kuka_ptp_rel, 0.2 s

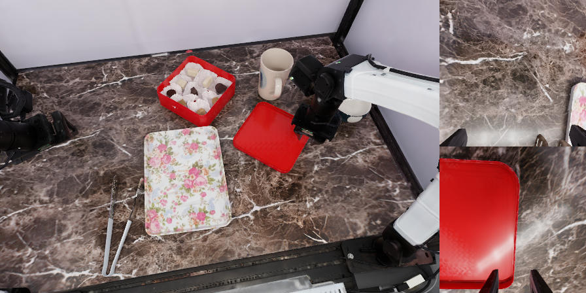R joints 24 102 73 -61 2 60, 301 -288 71, 1 -2 -100, -63 -77 1, 30. L joints -7 86 65 -41 8 -22, 359 331 141, 44 -21 -88, 14 -95 29, 95. Camera -35 4 716, 48 -8 -88, -16 -99 0

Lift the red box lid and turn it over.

R: PTP_REL {A1 0.03, A2 0.71, A3 -1.65, A4 2.37, A5 0.24, A6 0.21}
R: GRIP(29.8)
